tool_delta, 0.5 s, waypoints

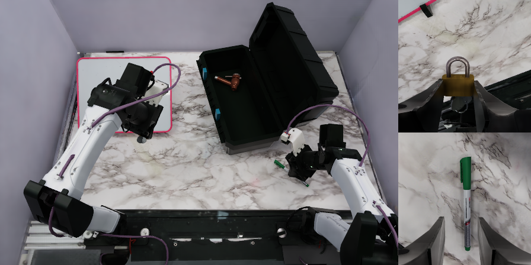R 316 900 358, -41 84 36, 68 2 73, 37. L -162 737 413, 16 92 35, 90 0 -44, 35. Camera 956, 0 88 48, 100 0 0

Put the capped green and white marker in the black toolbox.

R480507536499499498499 L500500500500500500465
